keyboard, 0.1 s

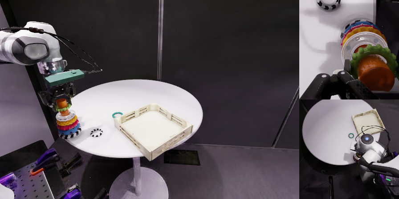R -396 369 605, -3 100 0, -60 -2 -80, 66. Camera 528, 0 48 88, 100 0 0

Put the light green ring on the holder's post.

> f3 x40
